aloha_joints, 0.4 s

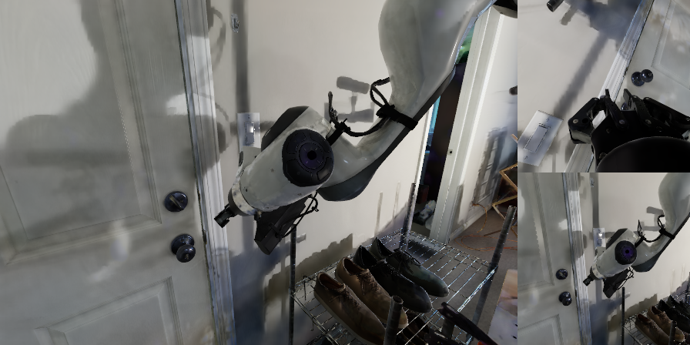R joints 17 15 22 -122 -102 139 100, 586 345 248, 85 -9 -52, -15 90 -40, 36. Camera 141 554 476, 80 -55 -27, -57 -82 -4
[0.302, 0.269, 0.384, -2.137, -1.779, 2.424, 1.742, 0.41]

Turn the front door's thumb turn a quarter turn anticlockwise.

[0.470, 0.471, 0.349, -1.979, -2.027, 2.131, 1.889, 0.41]
